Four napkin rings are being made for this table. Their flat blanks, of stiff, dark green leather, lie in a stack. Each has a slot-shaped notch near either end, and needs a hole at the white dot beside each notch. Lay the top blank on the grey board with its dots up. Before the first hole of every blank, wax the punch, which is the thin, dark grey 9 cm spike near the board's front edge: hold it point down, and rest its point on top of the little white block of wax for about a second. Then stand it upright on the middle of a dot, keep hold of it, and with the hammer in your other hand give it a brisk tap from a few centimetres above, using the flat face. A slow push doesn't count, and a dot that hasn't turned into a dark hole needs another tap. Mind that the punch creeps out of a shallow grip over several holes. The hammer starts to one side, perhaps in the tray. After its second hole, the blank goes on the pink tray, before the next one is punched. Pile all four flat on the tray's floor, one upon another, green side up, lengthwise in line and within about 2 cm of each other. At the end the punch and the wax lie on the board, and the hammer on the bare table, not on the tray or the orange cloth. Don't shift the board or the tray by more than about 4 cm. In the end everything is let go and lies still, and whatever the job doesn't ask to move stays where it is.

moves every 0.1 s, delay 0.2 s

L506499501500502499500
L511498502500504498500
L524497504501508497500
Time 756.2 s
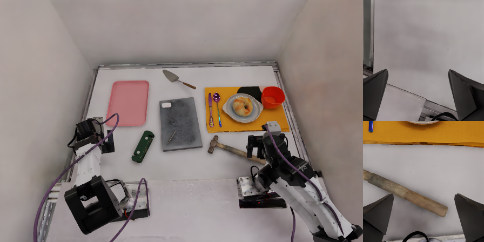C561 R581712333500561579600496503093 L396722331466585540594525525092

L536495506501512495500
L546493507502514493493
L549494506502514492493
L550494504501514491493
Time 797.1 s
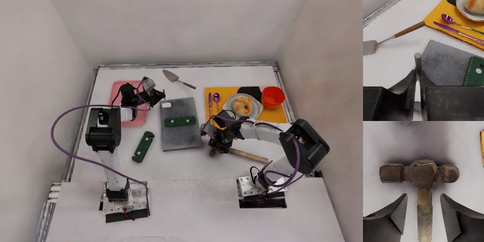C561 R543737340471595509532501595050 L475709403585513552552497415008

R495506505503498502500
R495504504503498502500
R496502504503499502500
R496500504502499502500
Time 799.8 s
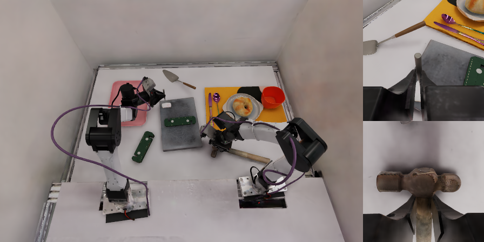C561 R543738338471595507530502595021 L475709403585513552553497415008

R482447525524486502490
R482450525526483501490
R483451526528482500490
R483449529529482501490
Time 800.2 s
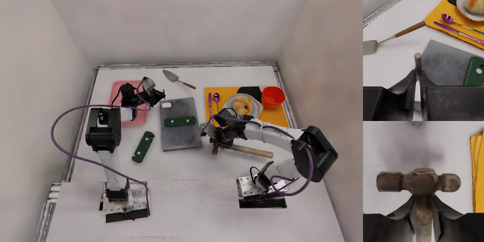C561 R542727340470594513521493598021 L475709403585513552553497415008

R481445531531482502490
R479442533532481503490
R476440535533481505490
R474439537533481506490
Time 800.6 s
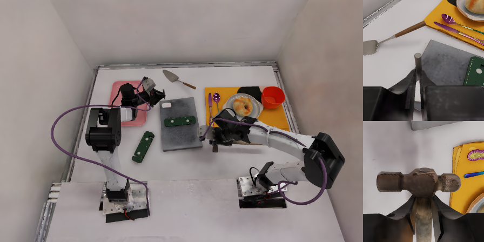C561 R540720342469592524501476597021 L475709403585513552553497415008

R471438540534482509490 L503500498
R472445537529487510490 L503500498
R468441539530487513490 L505499496
R466437541531486515490 L511497491502499499493
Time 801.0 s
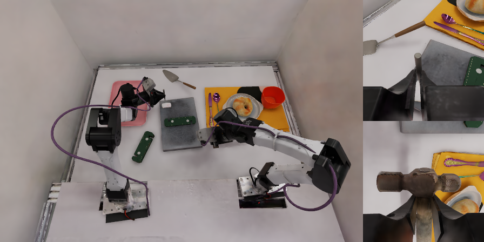C561 R537713346464587533483459590021 L475710403585513552553497415008

R469442537527489515490 L509496493
R467437538529487517490 L514492490505499499493
R467434539531485518490 L516486491507499498493
R470438535527488517490 L511485493507499498493
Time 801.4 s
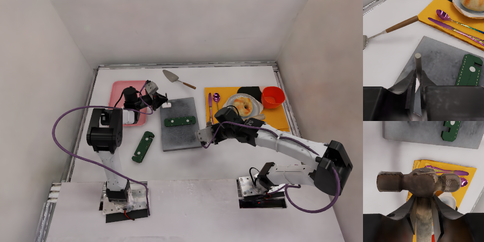C561 R533708351456581539473447581021 L478713399585514551552494415008

R468434536529486517490 L514485492507499498493
R467433535530485519490 L516485491508498498493
R470437531527488518490 L512486493507498498493
R468432534529486520490 L515486491508498498493
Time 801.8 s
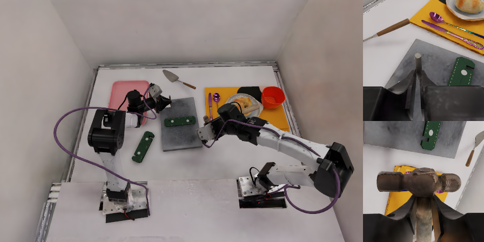C561 R529702356446573542468436570021 L483712395585513551552495415008

R467430533530484522490 L515485492508498497493
R471435530527487520490 L510486495507497498493
R469432531528486521490 L514485492507498497493
R466430531529484522490 L516484492508498497493
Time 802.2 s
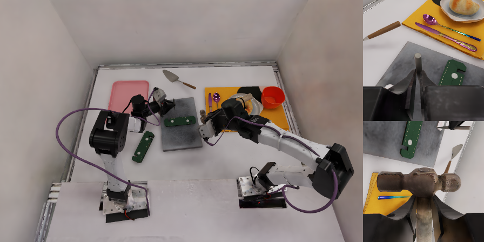C561 R524695361435563543467425558021 L488713390585511551552496415008

R470436527526486521490 L512485494508498497493
R470429529528485522490 L515485492508498497493
R474432521526488520490 L508485498507497498493
R471427524528485522490 L510486495507497497493
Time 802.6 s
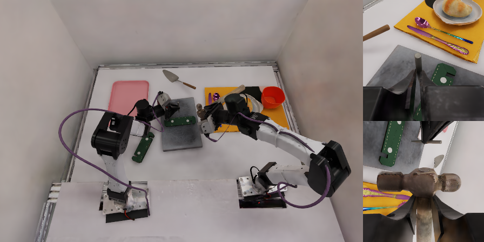C561 R520691367425552541469418548021 L494713386585509551552497414008

R476431520526488519490 L507486499507498498493
R474424524529486522490 L510487495507498497493
R478427520527489519490 L507487498506498498493
R480427516526491518490 L504487500505498498493
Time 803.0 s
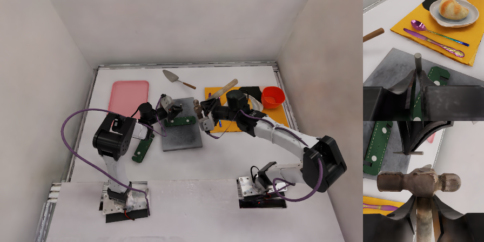C561 R516688370417543537472413540021 L497712383585507552552499415008

R484430512524494516490 L501486503505498498493
R478428519526489520490 L503488501505498498493
R480431520525490519490 L503489501505498498493
R475432527527486522490 L507492497505499498493
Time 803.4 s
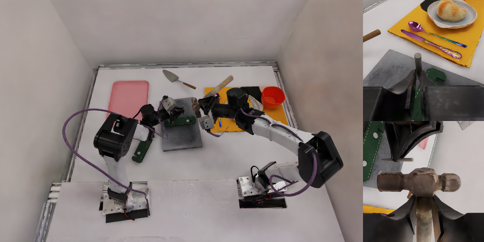C561 R513686372413536533476409534021 L499712382585506553553499415008

R479430522526489520490 L505491499505499498493
R481424516527491519490 L503491501505499498493
R485422510526494517490 L500491503504499498493
R488423507525495516490 L499492503504499498493
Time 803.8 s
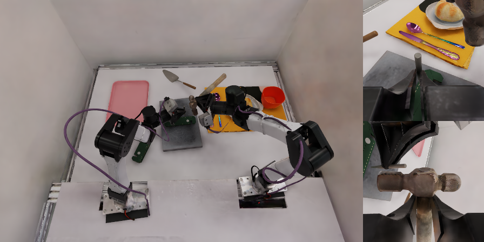C561 R510688377409530527479408532021 L501712380585506552553500415008

R490427508523496515490 L499493503503499499493
R486438513523494517490 L503496500503499499493
R484449517523492518490 L506499497503499499493
R486462517520493516490 L506500496
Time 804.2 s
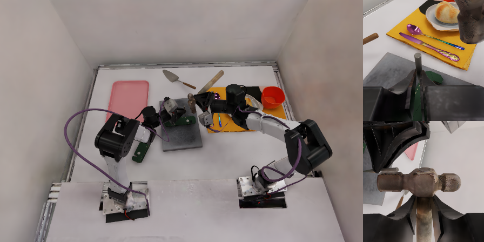C561 R508684377406524526483405527021 L501711380585505553553501415008

R492482512514496511490 L507503496
R496486506512498509490 L505504498
R498483503512499508490 L504506498
R499486502512500507490 L504508497
